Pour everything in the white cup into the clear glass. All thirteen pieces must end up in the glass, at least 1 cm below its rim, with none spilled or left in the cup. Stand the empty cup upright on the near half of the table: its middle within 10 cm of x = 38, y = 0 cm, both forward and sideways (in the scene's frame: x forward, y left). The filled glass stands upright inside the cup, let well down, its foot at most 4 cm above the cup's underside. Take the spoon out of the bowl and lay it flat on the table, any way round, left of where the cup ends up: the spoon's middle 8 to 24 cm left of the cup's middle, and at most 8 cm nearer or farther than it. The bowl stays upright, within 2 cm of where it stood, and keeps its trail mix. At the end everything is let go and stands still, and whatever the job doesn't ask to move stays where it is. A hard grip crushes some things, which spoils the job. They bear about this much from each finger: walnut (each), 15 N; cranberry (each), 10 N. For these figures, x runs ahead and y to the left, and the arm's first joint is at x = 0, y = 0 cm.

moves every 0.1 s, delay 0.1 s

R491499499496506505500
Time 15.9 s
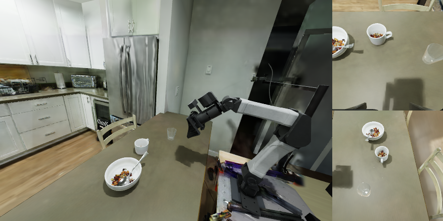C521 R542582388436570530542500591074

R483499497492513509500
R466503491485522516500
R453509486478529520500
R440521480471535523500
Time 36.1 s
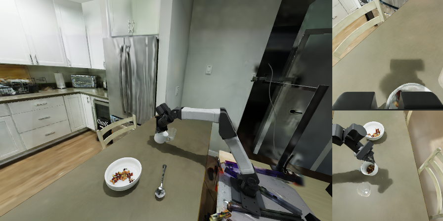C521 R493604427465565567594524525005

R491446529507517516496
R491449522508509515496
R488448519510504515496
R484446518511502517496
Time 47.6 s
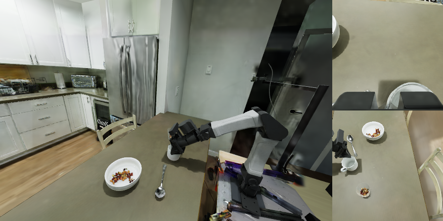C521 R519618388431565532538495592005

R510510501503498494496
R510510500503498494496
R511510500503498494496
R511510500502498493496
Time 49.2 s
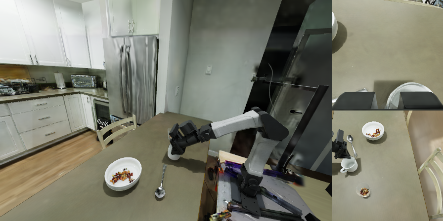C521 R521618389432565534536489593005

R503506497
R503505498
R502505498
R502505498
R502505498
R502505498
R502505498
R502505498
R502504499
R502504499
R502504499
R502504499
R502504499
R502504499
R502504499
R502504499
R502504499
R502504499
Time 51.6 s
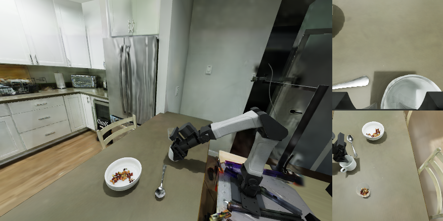C521 R527625386440574530536491593037

R493491503502500504500
R484483506504499508500
R475475509505499512500
R479481508504499510500
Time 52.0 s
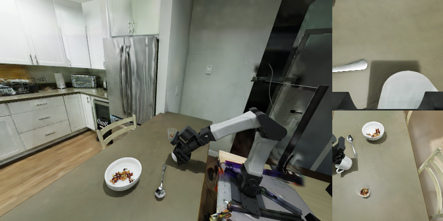C521 R533630384448581528536491593036

R491493503502500504500
R498498501500500501500
R498498501
R497498501
R496497501
R496497501
R496497501
R496497502
R496497501
R497498501
R497498501
R497498501
R497498501
R497498501
R498498501
R498498501
R498498501
R498498501
R498498501
R498497500501500501511
R499497500501500500511
R500495499501500500507
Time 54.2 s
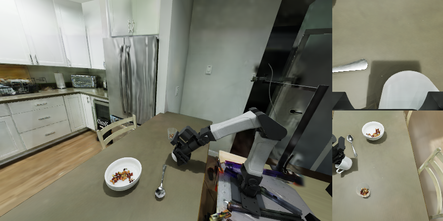C521 R533630384448581527536491593044

R500492499
R500488498
R500484497
R498480498
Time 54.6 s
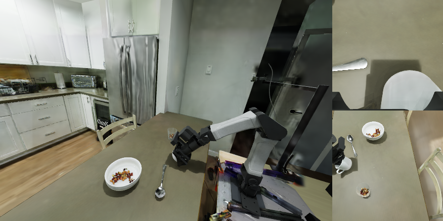C521 R534630384450582527536491593047

R495475499
R491472501502499503500
R486469502503499506500
R481467504504499509500
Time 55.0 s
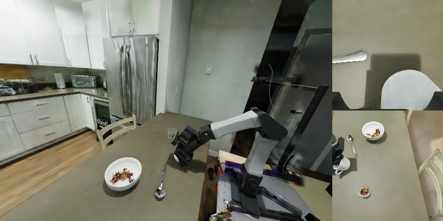C521 R537630383455586525536491593047

R475467505505499511500
R473467506506499513500
R472468507506499514500
R472469508506499514500
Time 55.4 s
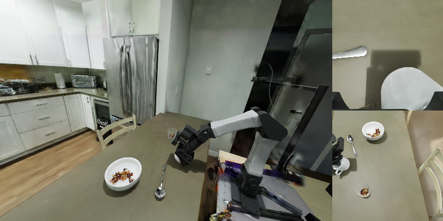C521 R539629382458587524536492593047

R472470508507499514500
R472470507507498514500
R472470508506498514500
R473471507506499513500
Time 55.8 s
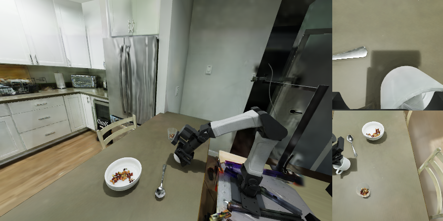C521 R537628382457587525536492593047

R477474507506499512500
R483481505505499509500
R491491505503500505500
R495497505502500502500
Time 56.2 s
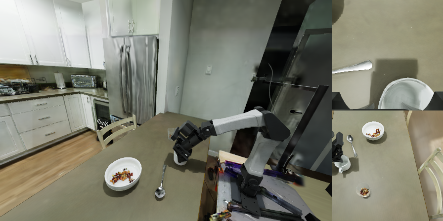C521 R532622383448581527536492593047

R497500504
R498500503
R499501502
hold
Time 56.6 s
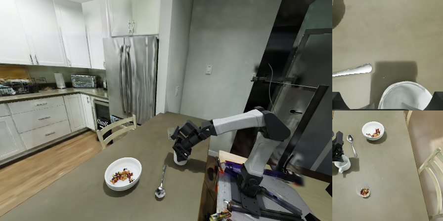C521 R531621383447580528536492593047

R501503500
R501503499
R501503499
R501503500
R501503500
R501503499
R501502499
R501502500
hold
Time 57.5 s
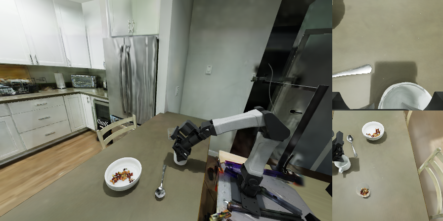C521 R531621384447580528536491593047

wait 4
R502499499
R504498498499500498500
R505491498499500497500
R506484498499500496500
R508474497498500497500
R511467497497500497500
R521464495496501497528
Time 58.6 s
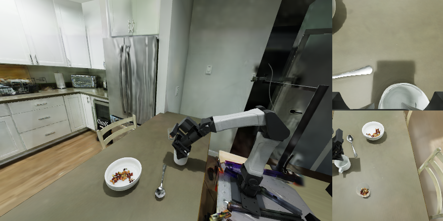C521 R531616384448581527535491593047

R529460494494502499528
R538462495493503501516
R542466496493504503500
R534475496494503503500
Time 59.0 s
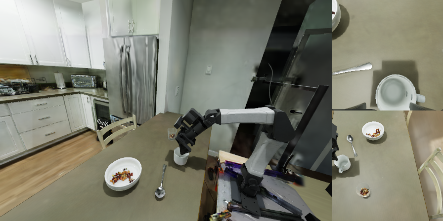C521 R538603384448581527538494592075

R525483497495502502500
R515493495496501500500
R510498495497500499500
R507497495
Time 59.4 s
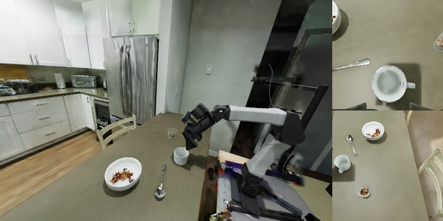C521 R543599385448581526540497591074

R506497496
R505496496
R505496496
R504496497
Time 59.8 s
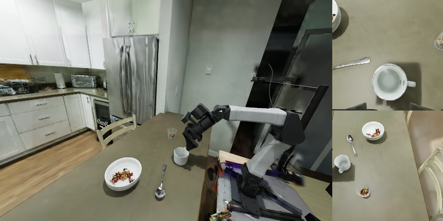C521 R543600384448582525540497592074

R503496498
R502498499
hold
hold
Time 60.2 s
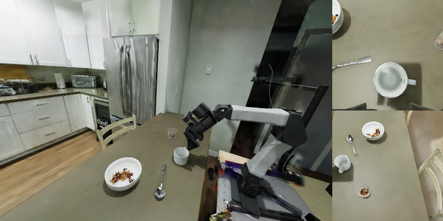C521 R544598383447581524540498592074

hold
R497501508501502500500
R494501516502503500500
R487502534504506500500
R479504550506507499500
R473507567507510497500
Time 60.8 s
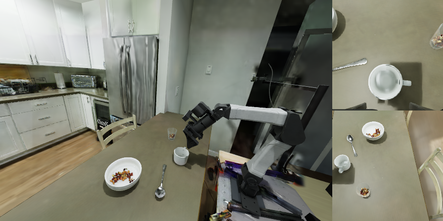C521 R543598391449581528545498589074

R470508577509511497500
R469508582510512497500
R470507583510512496500
R472507576510511496500
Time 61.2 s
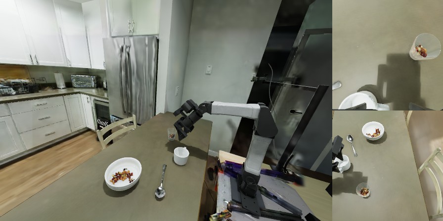C521 R535601411456582537556493583074

R475507568509510496500
R483508549507507497500
R487507535505505497500
R494508519503502497500
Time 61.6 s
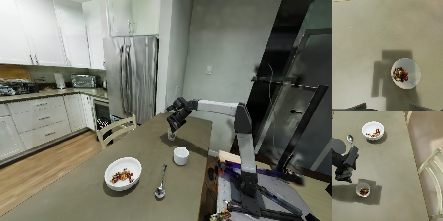C521 R527602432461579547565487575074

R496507511502501497500
R499509506501500497500
R500510506501500496500
R500510506501500496500
R500510506501500496500
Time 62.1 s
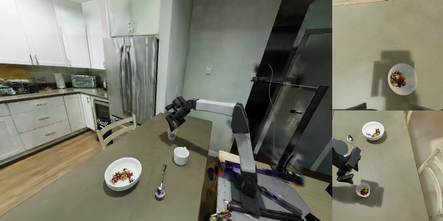C521 R526601433461578548565486575074

R500509504501500497500
R501507503
R500502502
hold
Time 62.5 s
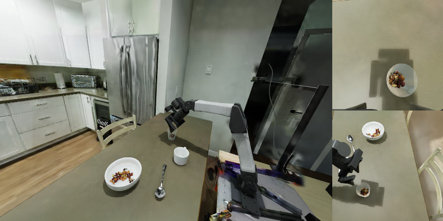C521 R526603434463579549565484575074

hold
hold
R495503504500500500495
R491506508500500501495
R483513517501500501493
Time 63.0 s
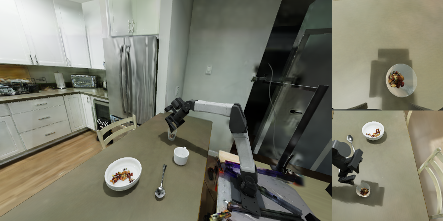C521 R526604435464579549564483575069

R478516523501500502493
R477518523502500503495
R480519520502500503493
R487513512501500502493
